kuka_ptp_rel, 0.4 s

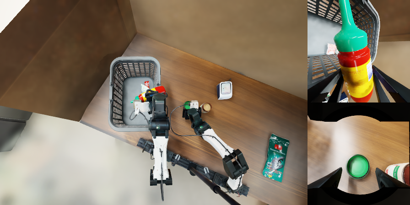R joints 55 127 83 -7 18 19, 361 165 49, 60 31 -74, 48 -88 2, 83. L joints 25 69 84 -60 -17 -94, 265 427 345, 49 54 -68, 61 34 71, 59. Camera 92 328 1199, 17 7 -98, 41 -91 0

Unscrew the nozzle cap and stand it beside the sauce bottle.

R: PTP_REL {A1 0.08, A2 -0.09, A3 0.17, A4 -0.35, A5 0.26, A6 -0.13}
R: GRIP(83.5)
L: PTP_REL {A1 -0.15, A2 -0.54, A3 -0.79, A4 0.75, A5 0.03, A6 0.46}
L: GRIP(18.0)
